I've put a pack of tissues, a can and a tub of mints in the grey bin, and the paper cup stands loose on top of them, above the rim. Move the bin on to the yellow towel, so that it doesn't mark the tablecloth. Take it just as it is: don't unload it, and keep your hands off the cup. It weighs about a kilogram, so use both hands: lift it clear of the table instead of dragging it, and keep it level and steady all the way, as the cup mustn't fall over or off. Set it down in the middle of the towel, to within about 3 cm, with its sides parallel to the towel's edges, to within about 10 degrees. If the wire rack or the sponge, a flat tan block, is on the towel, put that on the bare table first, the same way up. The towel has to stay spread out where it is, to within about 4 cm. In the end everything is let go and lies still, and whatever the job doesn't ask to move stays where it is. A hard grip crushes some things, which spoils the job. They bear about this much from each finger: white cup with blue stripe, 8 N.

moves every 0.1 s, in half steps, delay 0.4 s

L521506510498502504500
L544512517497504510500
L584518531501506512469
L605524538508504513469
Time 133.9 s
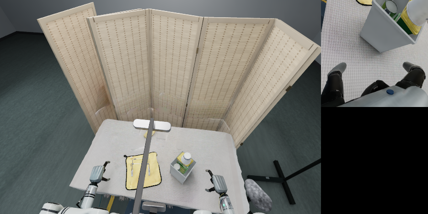C546 R585773336454579541512460591105e612699262 L409774352548575545492453588101e374708280

L623512536503504512476
L624498532500504514488
L626488528491508513500
L626488524481510512500
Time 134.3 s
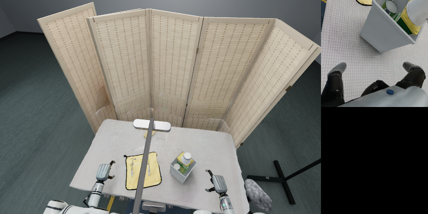C546 R585773336454579541512460591105e612699262 L423778357540580545501451587070e377715285

L576488515487508506500
L531490505498504496500
hold
hold
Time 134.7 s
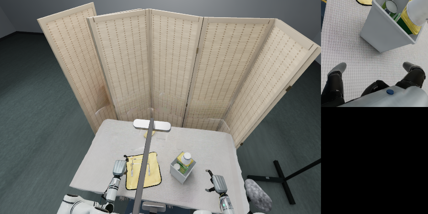C546 R585773336454579541512460591105e612699262 L443778362530587540510456589058e384726293

hold
hold
L519502504496502502500
L537504508493504505500
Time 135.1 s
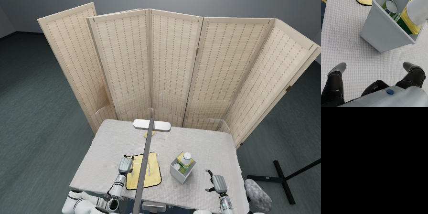C546 R585773336454579541512460591105e612699262 L450776364530588536512459590058e388727299

L556506514493506505500
L560514517493504505500
L548520517494502505500
L532522514
L517522512
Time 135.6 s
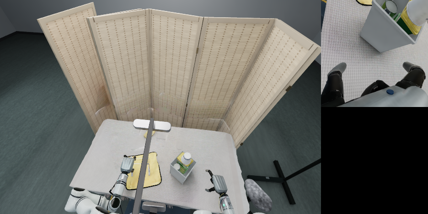C546 R585773336454579541512460591105e612699262 L455778365528590533515462591058e390728301

L513518509
L509514505500502500489
L509510505500502500489
L506506503500502500460
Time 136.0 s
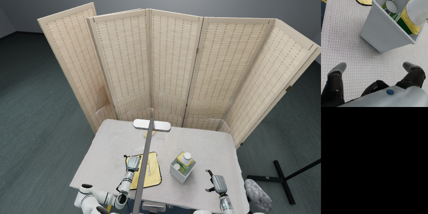C546 R585773336454579541512460591105e612699262 L463783368525592529517466592058e397733306

L504502500500502500460
L502498500500500500481
L502498500500500500495
L502498500500500500495
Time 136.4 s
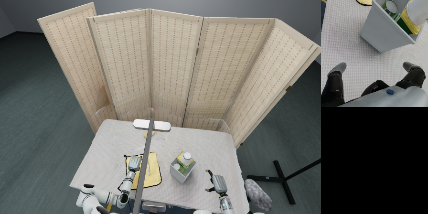C546 R585773336454579541512460591105e612699262 L464785369526592529517466592034e399734307

L502498502500500500495
L502486502
L500474500
L500450502
L498434502
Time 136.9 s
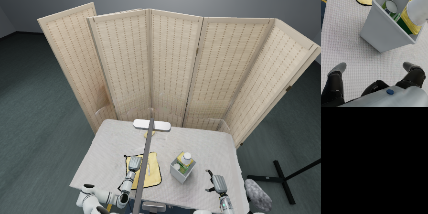C546 R585773336454579541512460591105e612699262 L464785369526592529518466592008e399733307

L500452504
L500484502
hold
hold
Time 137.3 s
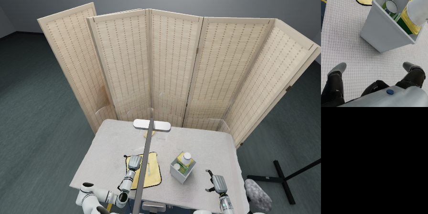C546 R585773336454579541512460591105e612699262 L464777368525592528518467593008e398731308

hold
L486500522500498500496
L473502543500496500496
L452502572502490502496
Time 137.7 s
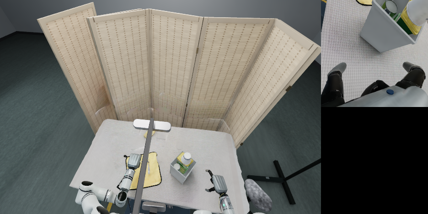C546 R585773336454579541512460591105e612699262 L464775369526592529517466593008e397729310

L442504589502488502496
L435504600500486502496
L433504600500486502496
L435502602502486500496
L435504600502486500496
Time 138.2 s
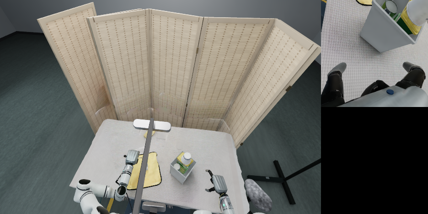C546 R585773336454579541512460591105e612699262 L458776379525592530513466593008e395725311

L435506600500486502496
L435510600500486502496
L445514585502488500496
L457522567500490500496
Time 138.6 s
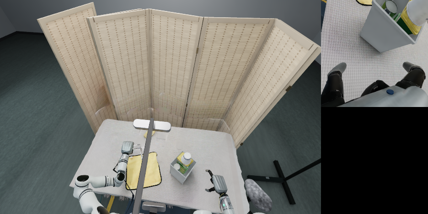C546 R585773336454579541512460591105e612699262 L443778402521592532503466594008e396719315

L475526543
L483522528
L491522513
L495520509
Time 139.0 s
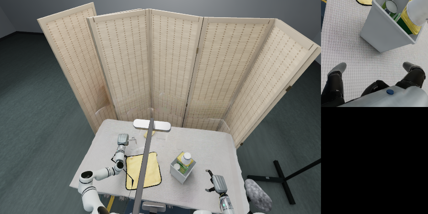C546 R585773336454579541512460591105e612699262 L433780418518592534495466594008e400719319

L498518504
L498514502
L500510500500498500540
L500506498500498500540
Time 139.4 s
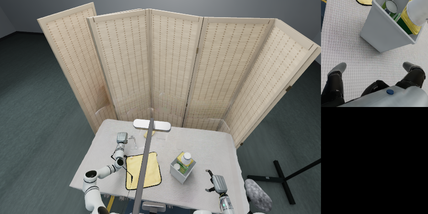C546 R585773336454579541512460591105e612699262 L429785423518592534494466594008e404721320

L500504498498500500526
L498502500500500500508
L500500500500500500505
hold
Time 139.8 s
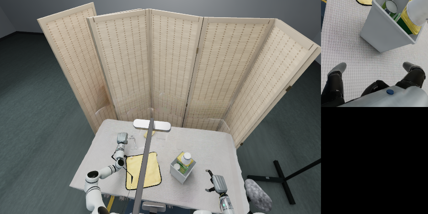C546 R585773336454579541512460591105e612699262 L429787424517592535493466594026e406723320

hold
hold
hold
hold
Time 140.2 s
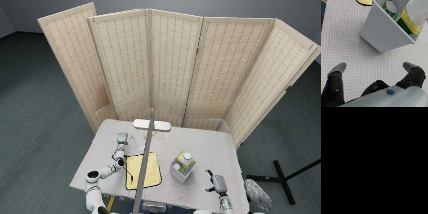C546 R585773336454579541512460591105e612699262 L429787423517592534493466594039e406723320

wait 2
R498502500500502504500 L501486494
R496504502499504508500 L502472486
R494506503497508512500 L529462473492502497500
R492506503498510516500 L556460461483504494500
R486508504499512522495 L594466461477508493500
R487512506499514524495 L608480462473508493500
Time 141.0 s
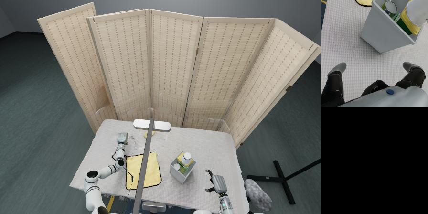C546 R585773336453578541513461591105e612699262 L430785423517592534494466594039e405721321

R485512506497514527500 L620490462471508493496
R485512506497514527500 L619496464469508493500
R485512508497514527495 L619500464469508489491
R485512506497514527495 L617500467470508487492
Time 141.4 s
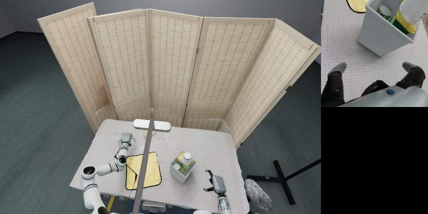C546 R583775337447573544525464590103e612702262 L443779415520596520497480598039e404712324

R485512506497514527500 L617502465468508484485
R485512506497516528500 L620504462467508480488
R485512506497516528500 L616502461467508474486
R485512506497514527500 L614504459466508470491
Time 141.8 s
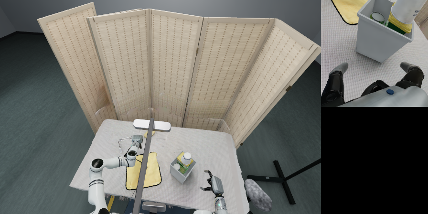C546 R581777338439563548539472587097e610707261 L467779407525597496502503600035e416703332

R485510506497514527500 L606502462468508467490
R483510508497514527500 L604502462468508465493
R485510508497512523500 L596502463470508465500
R485508508498512520500 L592502463472508465500
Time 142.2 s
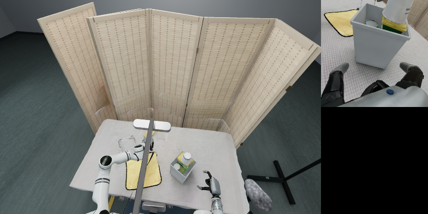C546 R577780340432550554554484582096e609713260 L493781397539586468513529595009e429701335

R485506508500510518500 L579502467477504470500
R485506508500508514500 L569502470479502478500
R485504512499506510500 L551502472486504487500
R481504514499504508500 L543500475491500491500
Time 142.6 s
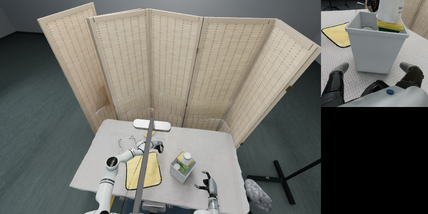C546 R575781341430541559562494578096e607717259 L510781390551570450528542586000e437706334

R485500510 L521502486
R493498505 L507502495
hold
hold
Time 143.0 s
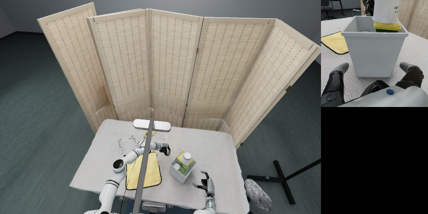C546 R572783343430536562567500575096e606720259 L522781384558556441536548580000e445711333

hold
R489500509 L509500493
R478500519 L520500484
R472498523 L526500477
R472498523 L525502475
R480500516 L518502482
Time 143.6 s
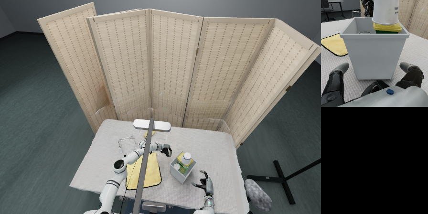C546 R571783344430535563567500574096e605722260 L525781383559554440536548580000e446712332

R485498512 L513500486
R487498512 L515500488
R487498510 L513500488
R489498507 L507500493500502498500
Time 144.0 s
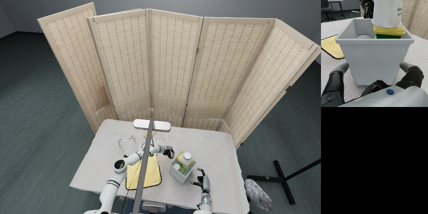C546 R565783348430535562567501575096e604725263 L530782378559554440537548580000e446712332

R490496503500498502500 L505498493
R490494501502496502500 L509496491496502496500
R486494502502494502500 L513496486496504496500
R480492502502494502500 L516494482493502495500
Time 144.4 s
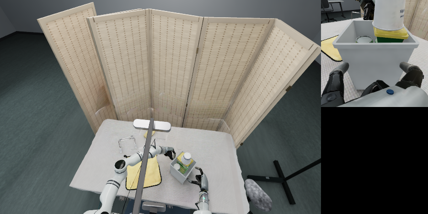C546 R563783350430535562567501575096e603726264 L532781376558555440537548580000e447711332

R474492505502494502500 L520492480495502494500
R471490507502492504500 L522492477495502494500
R469490508502492504500 L523492475495504494500
R467490508502492504500 L527492473495504493500
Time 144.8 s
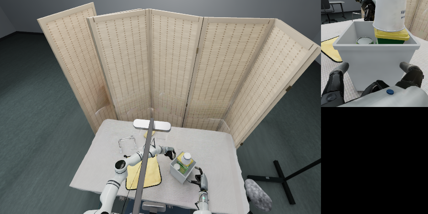C546 R563782350429534562566501575096e603726264 L532781376558554439538548579000e447712332

R468490506502492504500 L527492473493504493500
R468490506502492504500 L527492471493504493500
R467490508502492504500 L531492468493502495500
R465490508502492504500 L531492468493502495500
